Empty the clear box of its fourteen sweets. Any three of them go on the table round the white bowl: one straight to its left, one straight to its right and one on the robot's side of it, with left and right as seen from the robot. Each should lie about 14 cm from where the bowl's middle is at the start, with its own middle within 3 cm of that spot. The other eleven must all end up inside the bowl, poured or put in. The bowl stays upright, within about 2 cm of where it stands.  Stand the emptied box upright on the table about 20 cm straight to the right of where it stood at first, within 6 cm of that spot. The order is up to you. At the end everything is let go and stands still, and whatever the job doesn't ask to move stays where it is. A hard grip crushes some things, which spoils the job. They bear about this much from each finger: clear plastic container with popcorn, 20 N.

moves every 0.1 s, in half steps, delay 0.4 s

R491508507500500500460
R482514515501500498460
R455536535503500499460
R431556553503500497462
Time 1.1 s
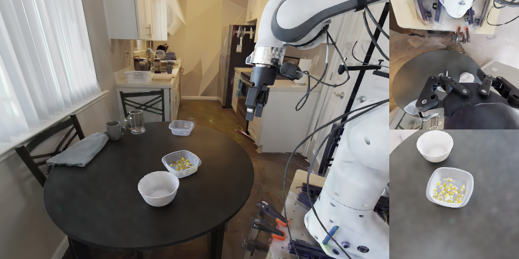C524 R552557396489598487443483420088e643471322

R399580576504500495472
R378598593503500492482
R363608605502502490492
R355614615502502490500
R351618620502502488500
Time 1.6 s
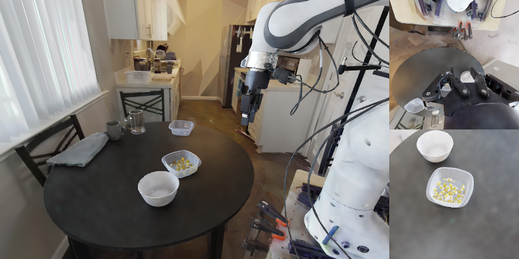C524 R547561400489599489443485419050e637467327

R349620621503500491500
R349620621503500491500
R347620620503500491500
R347618620505498493500
R344618621505498493500
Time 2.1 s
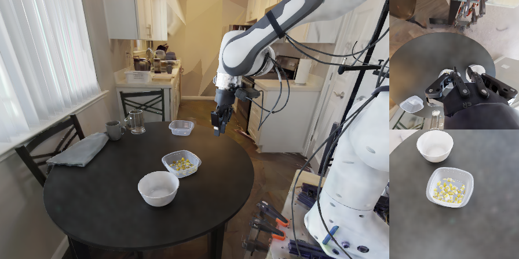C524 R525580417492599493442490419037e608459350

R349614615504498495500
R355610610506500496500
R370596597
R388580584503502497500
R413556562
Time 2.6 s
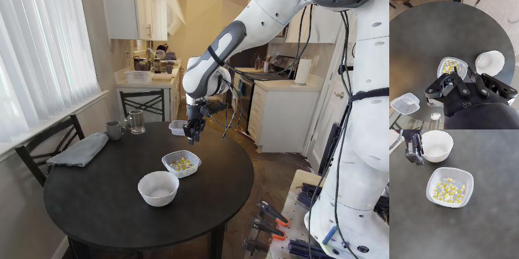C524 R501600436498600497442496419037e574468370

R435536544
R459516525
R474504514
R485496507
R490494503497506501500
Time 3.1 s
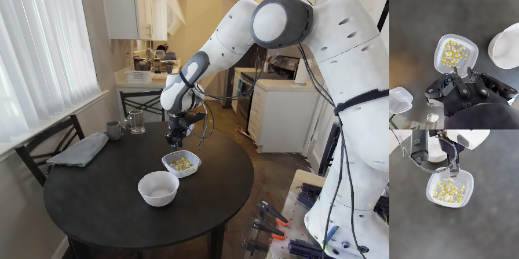C524 R483616451500600501443501418037e555486381

R494494500497506501500
R494494500496506500500
R496496499
R496496500
hold
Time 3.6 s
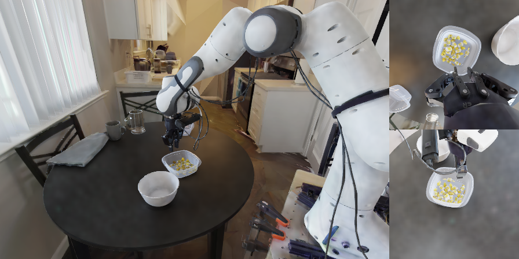C524 R479618453500600501443501418037e552490383

hold
R499504497
hold
hold
hold
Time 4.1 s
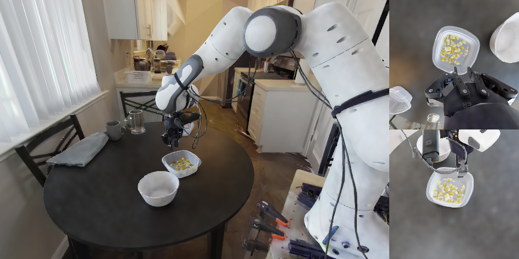C524 R479617453500600499441500419037e552490383

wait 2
R508504496502508501492
R514510490500518500492
R533526474500546500493
R554540458501570498500
R574556444503594499500
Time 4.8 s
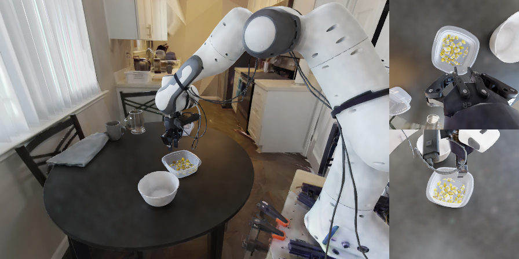C524 R478618453500600499441499420036e552490384

R586560436503606497500
R575572442505588498500
R562578455505564498500
R541564475506536500500
R528552493506520500500
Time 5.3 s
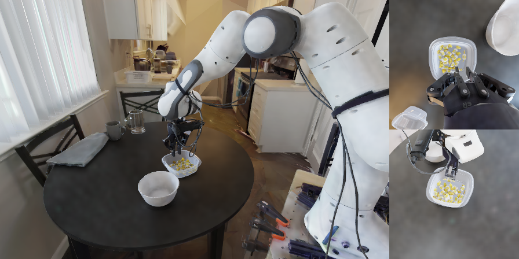C524 R484625448500600496415498447028e551490382

R518530503506508500500
R511514504506504502500
R507502505
R505498504
R506496502
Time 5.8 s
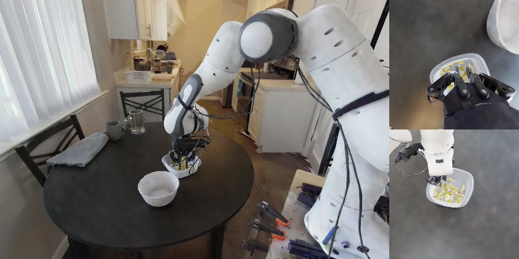C524 R492638441501600496402500478028e548492380

R506496502
R506510500
R508522496
R506528496
R501534496
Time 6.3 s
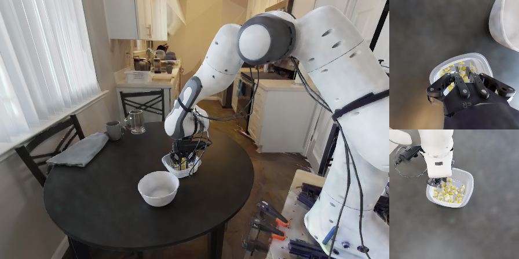C524 R492639441500600497402499479028e548493380

R499530497
R498526499
R495518502
R495514502
R495512502
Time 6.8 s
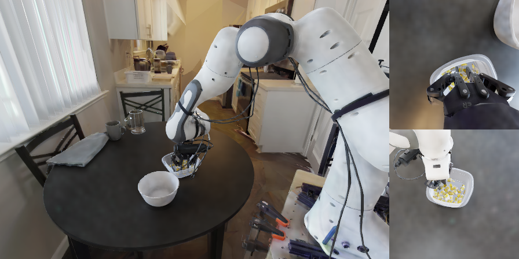C524 R493643441500600498402500480028e547494381

R494510504
R494508504498498499472
R494508504498498499472
R494508504498498499474
R497508503498498499485
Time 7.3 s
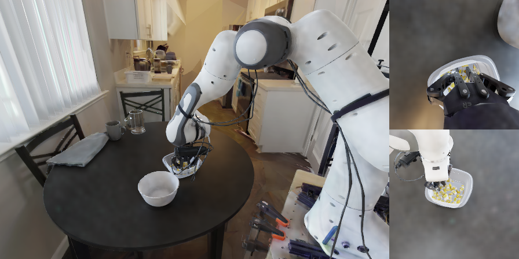C524 R493645441500600499402500480028e546496381

R499508502498498499486
R500508500498498499486
R503508499498498499486
R503508499
R503506499
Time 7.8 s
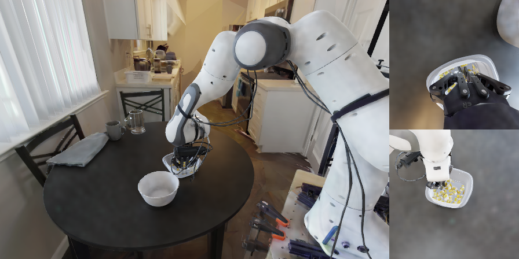C524 R492645441500600499402499480014e546496381

R503506499
R503506499
R503492499
R503476499
R502432501
R502390501
R504358500
R510340497
R517364489
R523394483
R529434479500502494490
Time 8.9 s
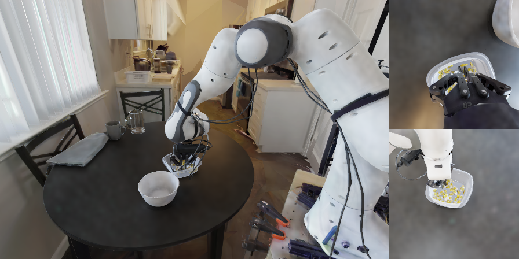C524 R491640442499600498402498480014e547494381

R531462480501502492490
R528478483503502492490
R525482484503502492490
R524480487502504494490
R521478491502504494490
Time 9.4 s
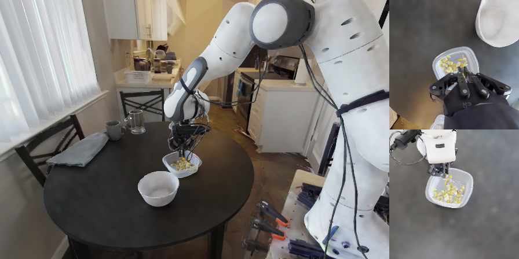C524 R489622443497600497403496478014e554484377

R519478490
R512480490
R509486493
R504494495
hold
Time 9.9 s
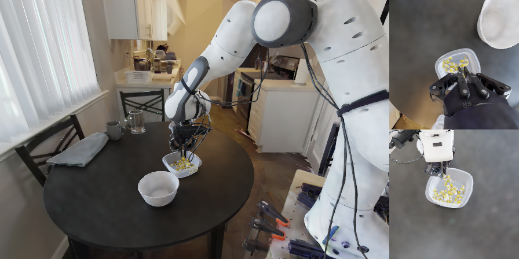C524 R491622442499600498402499478014e554483376

R499504502
R497506503
R496504505
R496504505
R496504505
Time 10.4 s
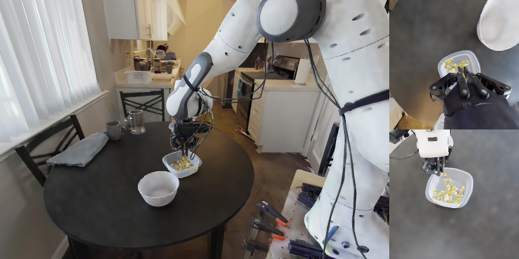C524 R493619441500600498402500479014e556481374

R496504505
R496504505
R496504505
R496504505
R496504505
R496504505
R497502503
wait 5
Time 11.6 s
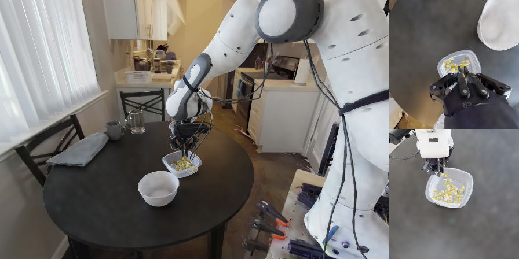C524 R493620441500600498402500479014e555481374

R492498486500496500490
R483498472500492500490
R456496435503480499490
R433496398503470497490
R410492362506460496490
R397490340507454494490
R394486333507452494490
R395484333507452494490
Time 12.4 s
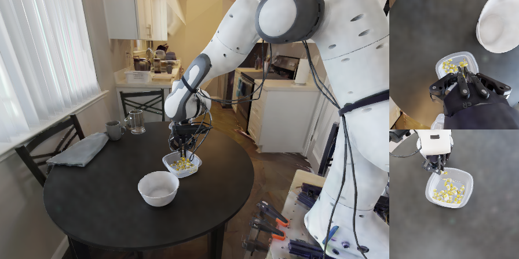C524 R490620438501600499403501474014e555482373

R398486338505454491490
R400488344505454491490
R398496345507454492490
R395502346507452492490
R404546362507456492490
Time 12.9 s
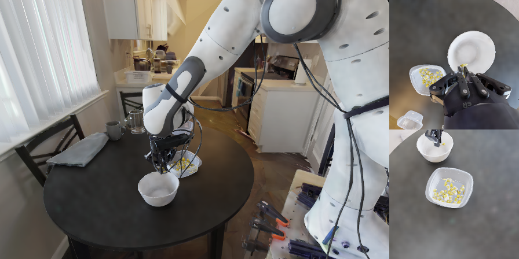C524 R470619408504600503416505446014e550482362

R411588377507460492490
R442626427505472493490
R467648469504484495490
R481630499503492497490
R485604512
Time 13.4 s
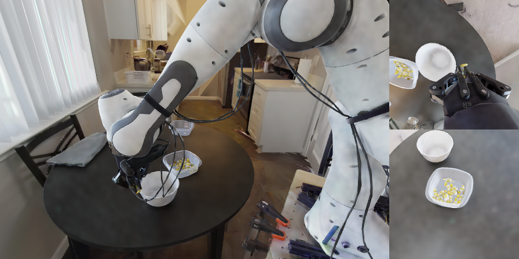C524 R452618378506599508436510424014e544487352

R484568509
R483540505
R485518501500496504517
R486506497499496504516
R489502496499496504517
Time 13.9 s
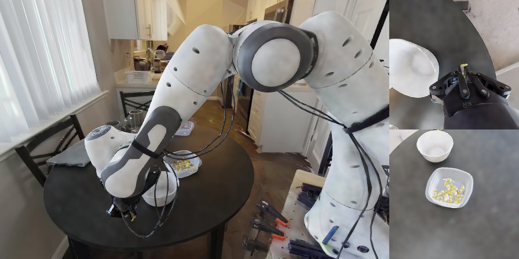C524 R449641372511599511443515419014e534502349

R491502495499496504508
R492488493
R491474490
R490430486
R491386484
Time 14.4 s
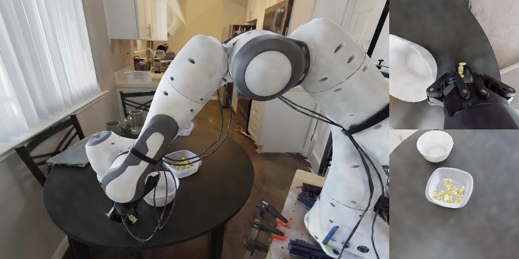C524 R448644373510599511443515419030e532505349

R517352511497486501507
R544332538496478500507
R586370583492466499505
R622414620491460497500
R641460642489454496500
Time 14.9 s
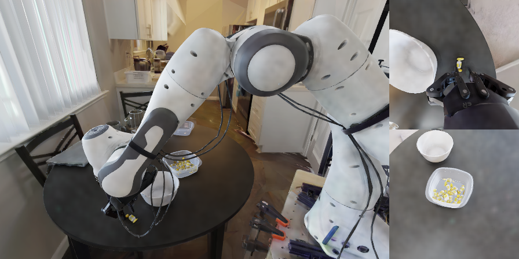C524 R444637374508599512444514419031e534502350

R643488645489452500500
R635500637489450502500
R629500629490450505500
R622496626490450505500
R618492625489450507500
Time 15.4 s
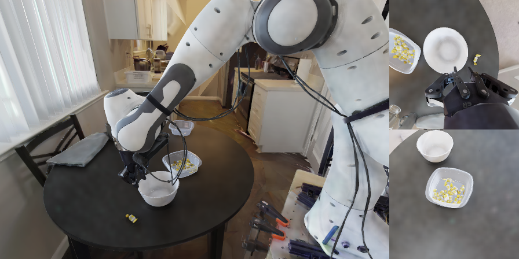C524 R456618395506599510461511409037e545487358

R612492625489450507500
R606492622489452507500
R590492604489458507500
R573494585490464509500
R548494550493472508500
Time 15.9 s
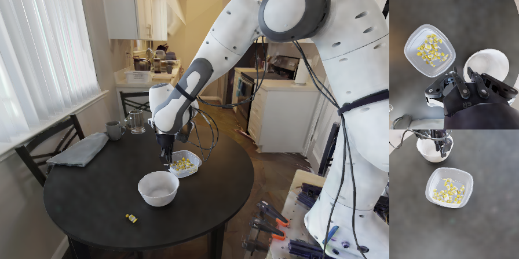C524 R479620425505600505489506401037e554482373

R526494527493480508500
R506494502495488507500
R493494489496492505500
R488494485496496505500
R488494485496496505500
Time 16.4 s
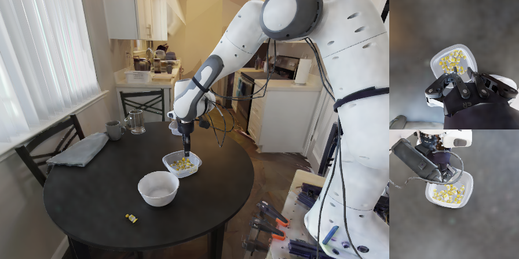C524 R496620448503600502512501401037e562482384

R492494488
R493494489
R495494492
R498494493
R500494496
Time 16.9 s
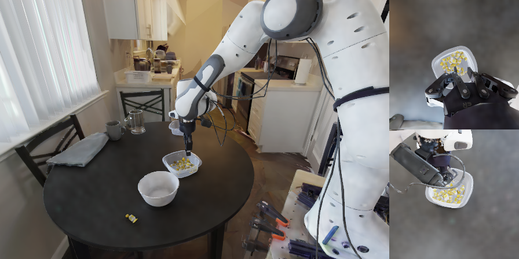C524 R497620448502600501516500401037e563482385

R501494496
R503496497
R505498498
R506500496
R506502496
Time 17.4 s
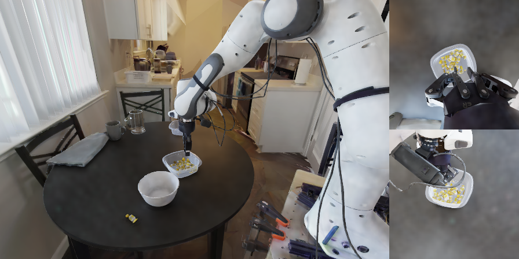C524 R495620447500600499517499401037e563482385

R503502497
hold
hold
hold
hold
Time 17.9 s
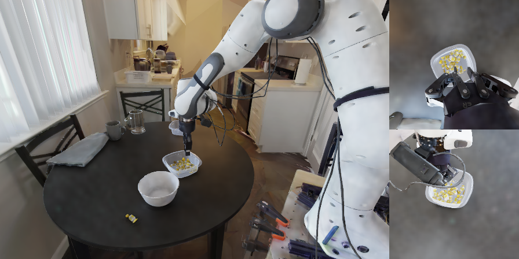C524 R496620447500600499517499401037e564481385

R500510500502500501484
R500522500502500501484
R500554500502498501487
R500584500
R499604502499496502500
R497612503
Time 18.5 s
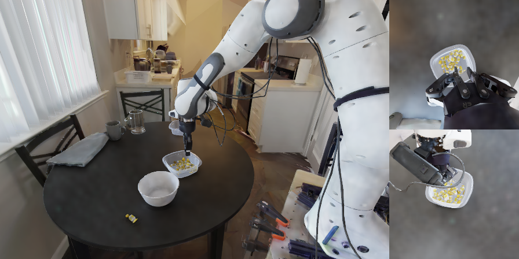C524 R496620447500600499517499401029e563482385

R495594507
R491572512500496500500
R486544514
R482524515
R482514515
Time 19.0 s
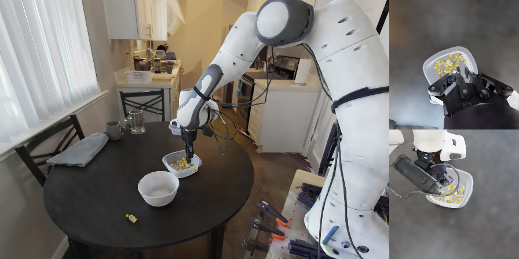C524 R498632445500600499518499402021e561486388

R484512515
R486514514
R487514512
R490526511
R493536508
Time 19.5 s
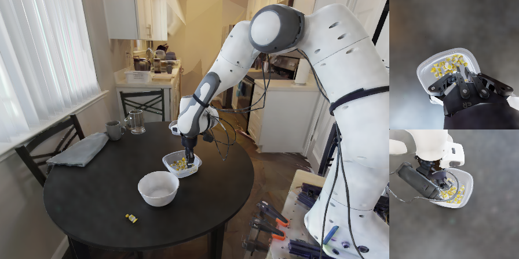C524 R498637445500600499519499402021e559490391

R496540505
R497540503
R497532503
R496524505
R499522502
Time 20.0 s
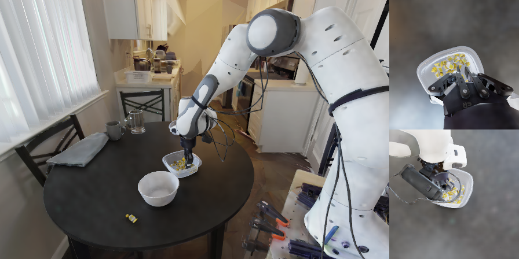C524 R497640446500600499519499402021e557492392

R501522498
R500518500
R500512500
R500510500500500500479
R500510500500500500479
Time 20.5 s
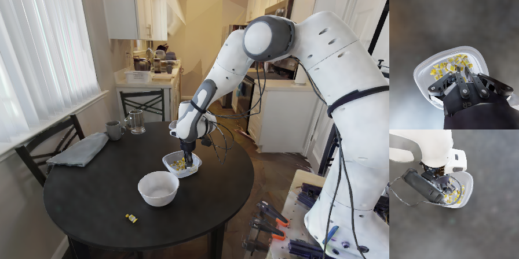C524 R497644447500600499519499402021e556495393

R500510500500500500482
R500508500500500500486
R500508500502500501486
R500508500502500501486
R500508500
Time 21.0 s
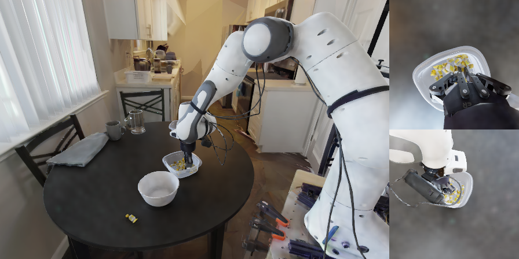C524 R497645446500600499519499402014e556495393

R500508500
R501508498
R501508498
R501492498
R501478498
R501434498
R503390499
R505360498
R512344492
R521366484
R527396478
R531436475495500496490
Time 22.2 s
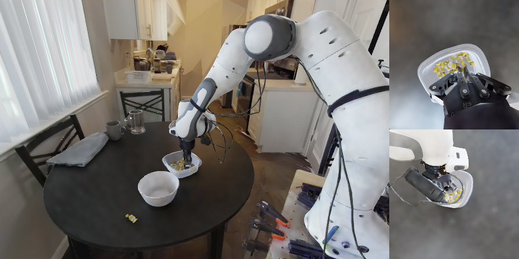C524 R495640448498600500519501402014e557493392

R530464477496500494490
R527478478495500496490
R524482481
R521480482
R520478482
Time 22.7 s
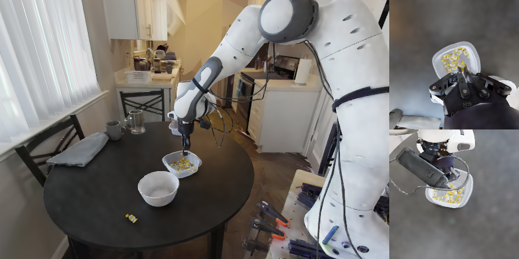C524 R494622449498600501520501402014e562483387

R516478485
R511482487
R507488492
R503496497
hold
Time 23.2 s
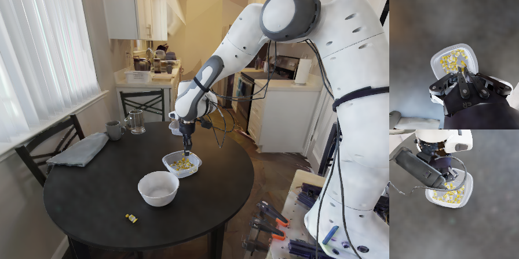C524 R495622448499600499520499402014e563482387

R499506502
R497506503
R497504503
R495504502
R495504502
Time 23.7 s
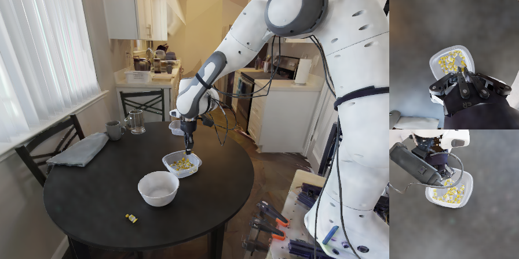C524 R497619446500600499520499402014e565480385

R495504502
R496504505
R496504505
R496504505
R496504505
R496502505
R494502504
R496500505
R497500503
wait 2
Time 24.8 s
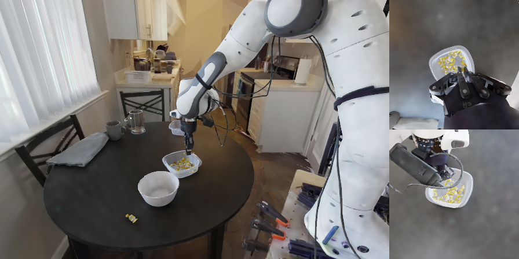C524 R497620446500600498520499402014e565480385

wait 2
R499500485500506500490
R500500470500510500490
R499498427503524499490
R500496385503538499490
R502490339503550499490
R508480311503558499490
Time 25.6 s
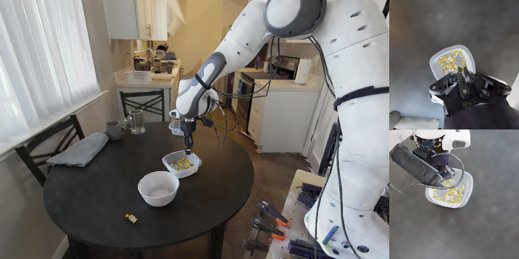C524 R496620447499600498519499402014e565480385

R519472300503564497490
R525468300505568498490
R530474304505568498490
R530484309504568500490
R530530334504560500490
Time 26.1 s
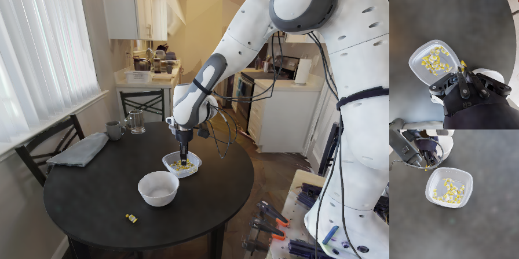C524 R492622425499600498496497400014e563477377

R528572361504554501490
R528604414502538501490
R524622458503526499490
R516610491503516499490
R509592503503510499490
